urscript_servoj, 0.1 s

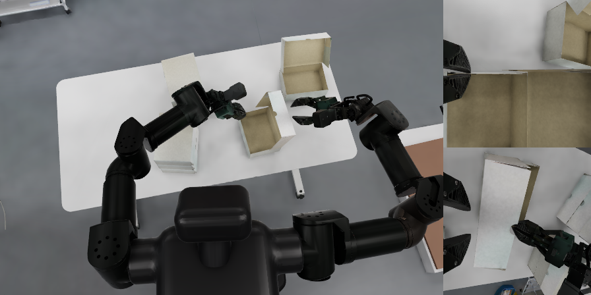R joints -23 -75 30 -93 -10 -20 53, 473 -305 186, 33 61 -72, 85 15 51, 35. L joints -72 7 -89 -57 44 34 -32, 536 -133 51, 11 -58 -81, -98 -18 0, 2. Camera 4 -26 1320, 30 -1 -95, -7 -100 -1
servoj([-0.4068, -1.3065, 0.5306, -1.6283, -0.1816, -0.3531, 0.9220]) # right
rq_move(162) # right
servoj([-1.2521, 0.1172, -1.5522, -0.9972, 0.7722, 0.5936, -0.5617]) # left
rq_move(250) # left

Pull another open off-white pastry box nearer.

servoj([-0.4009, -1.2784, 0.5477, -1.6547, -0.1560, -0.3209, 0.8993]) # right
rq_move(165) # right
rq_move(255) # left
